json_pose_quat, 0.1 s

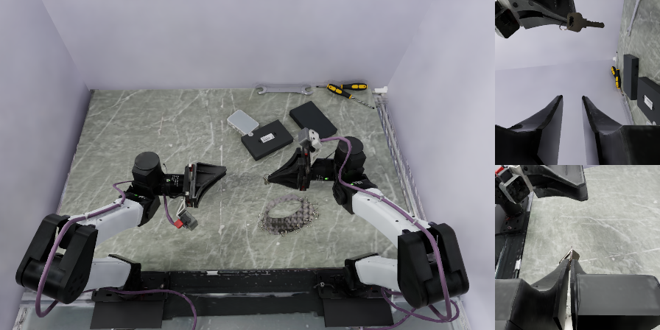R 230 -77 219, 6 100 -4, 99 -7 -16, 3. L 244 58 213, -1 -100 -4, 7 4 -100, 20. Camera -178 11 957, 52 -3 -86, -2 -100 2
{"right": {"position": [0.230, -0.077, 0.219], "rotation": [0.514, -0.563, -0.451, -0.465], "gripper": 0.003}, "left": {"position": [0.244, 0.058, 0.213], "rotation": [0.021, 0.031, 0.722, -0.691], "gripper": 0.020}}

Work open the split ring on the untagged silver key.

{"right": {"position": [0.224, -0.115, 0.216], "rotation": [0.491, -0.614, -0.444, -0.429], "gripper": 0.000}, "left": {"position": [0.239, 0.043, 0.187], "rotation": [-0.037, -0.039, 0.767, -0.640]}}
